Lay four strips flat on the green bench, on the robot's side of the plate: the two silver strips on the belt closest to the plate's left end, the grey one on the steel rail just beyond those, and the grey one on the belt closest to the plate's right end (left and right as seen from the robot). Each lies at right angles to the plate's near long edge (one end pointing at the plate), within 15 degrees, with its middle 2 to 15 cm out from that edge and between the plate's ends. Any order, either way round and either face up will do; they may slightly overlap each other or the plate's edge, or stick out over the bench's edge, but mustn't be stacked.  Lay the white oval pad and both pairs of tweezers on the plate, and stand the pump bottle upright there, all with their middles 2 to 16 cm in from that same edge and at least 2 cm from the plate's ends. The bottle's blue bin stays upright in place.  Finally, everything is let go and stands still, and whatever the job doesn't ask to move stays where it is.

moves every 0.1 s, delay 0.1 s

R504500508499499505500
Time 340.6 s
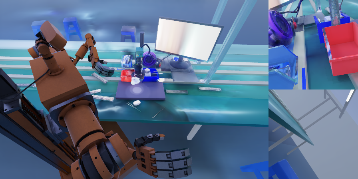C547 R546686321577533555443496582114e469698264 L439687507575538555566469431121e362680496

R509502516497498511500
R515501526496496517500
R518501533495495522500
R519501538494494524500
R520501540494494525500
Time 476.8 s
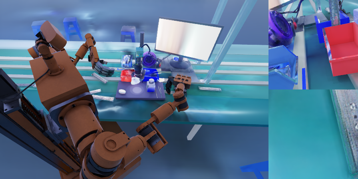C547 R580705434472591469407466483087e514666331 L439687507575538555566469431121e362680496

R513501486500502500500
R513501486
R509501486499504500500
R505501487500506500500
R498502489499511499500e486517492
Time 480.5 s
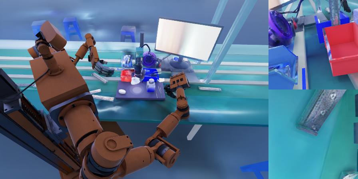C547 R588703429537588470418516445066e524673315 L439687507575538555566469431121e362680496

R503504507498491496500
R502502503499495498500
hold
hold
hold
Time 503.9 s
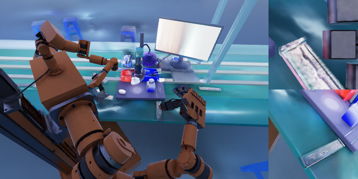C547 R545647357431570518429439465114e507690282 L438707429557582497523480405023e386660506

L521481490498482498500
L526480488497478498500
L532484486497475499500
L534489485497474501500
L536494484497474501500
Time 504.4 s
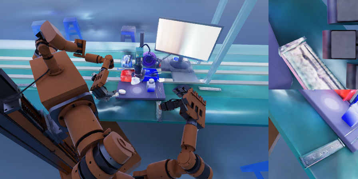C547 R545647357431570518429439465114e507690282 L452698423557581516556477420023e378661508

L537498483497474501500
L539502482497474501500
L540504481497474501500
L542505479497474500500
L542505477497474499500
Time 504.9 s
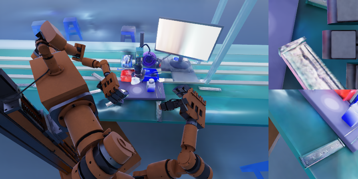C547 R545647357431570518429439465114e507690282 L473698414542584536587475457023e376668503

L543506478497475498500
L544506479497476498500
L544506481497478497500
L545505483498480496500
L544506486499481499500e574456497
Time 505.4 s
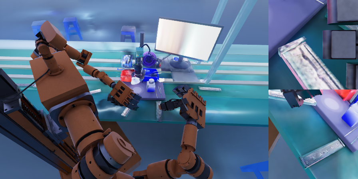C547 R545647357431570518429439465114e507690282 L494703402524586545596473500023e388673491

L546505491501482500500
L541508495502481504500
L535511496503481507500
L525512498504485508500
L518511500504488508500
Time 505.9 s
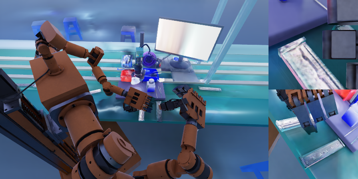C547 R545647357431570518429439465114e507690282 L515708399503584554592477531023e417661480

L510511500502493505500
L504512499501497502500e498511486
L502507500e495512492
L500504499
L500501499500500500525
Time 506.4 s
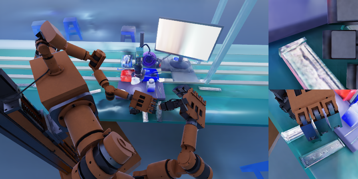C547 R545647357431570518429439465114e507690282 L519713400493582557590481539023e421661471

L500499500500500500525
L500497500500500500521
L500495500500500500512
L500497500
Le497505499
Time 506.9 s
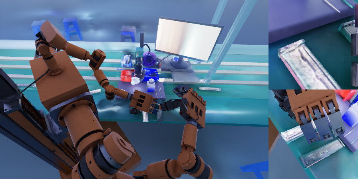C547 R545647357431570518429439465114e507690282 L520712400493582557590481539061e421661471

Le497505498
hold
hold
hold
L499491500500500500506
L498482500500500500506
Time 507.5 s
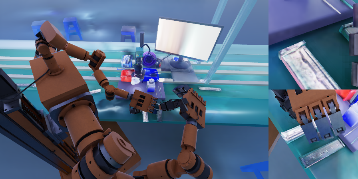C547 R545647357431570518429439465114e507690282 L519711400493582557590481539063e420662472

L484480506503500496500
L470482512505499493500
L457487517507499491500e475516521
L449491520509500491500e469520521
L444497522508500492500
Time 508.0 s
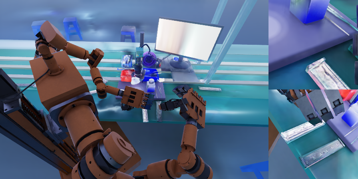C547 R545647357431570518429439465114e507690282 L505702405501577564587468537066e415663479

L444499522508499493500
L444500523507498494500
L444501523505498495500
L445500526504497496500e458515516
L446499527503495497500e455515515
